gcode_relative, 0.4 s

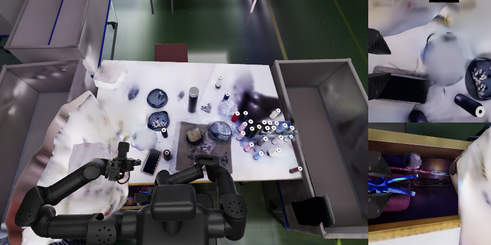R 138 178 167, 10 40 -91, 100 -3 9, 28. L 307 229 380, 30 -5 -95, -18 -98 0, 31. Camera 64 -36 1487, 39 -2 -92, -4 -100 1

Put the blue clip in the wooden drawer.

T1 G91 G1 X-0.1 Y0.1 Z0.4 A0.0 B-0.1 C0.0 S0.0
